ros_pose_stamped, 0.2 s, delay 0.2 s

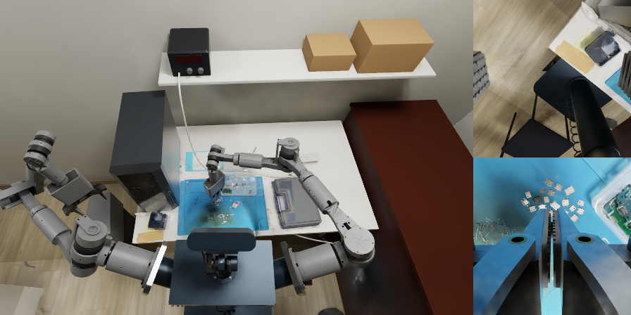R 345 59 64, 0 0 -100, 72 -70 0, 1. L 199 502 325, -4 -3 -100, 68 -73 0, 81. Camera -134 -25 1243, 51 -1 -86, 0 -100 2
right_pose: {position: {x: 0.3451, y: 0.0589, z: 0.0635}, orientation: {x: -0.921, y: -0.389, z: -0.002, w: 0.001}}
right_gripper: {position: 0.0014}
left_pose: {position: {x: 0.1987, y: 0.5015, z: 0.3245}, orientation: {x: 0.930, y: 0.367, z: -0.023, w: 0.008}}
left_gripper: {position: 0.0806}

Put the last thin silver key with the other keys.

right_pose: {position: {x: 0.4028, y: -0.0146, z: 0.0609}, orientation: {x: -0.985, y: -0.174, z: -0.001, w: 0.000}}
right_gripper: {position: 0.0000}
left_pose: {position: {x: 0.1987, y: 0.5016, z: 0.3245}, orientation: {x: 0.930, y: 0.367, z: -0.023, w: 0.008}}
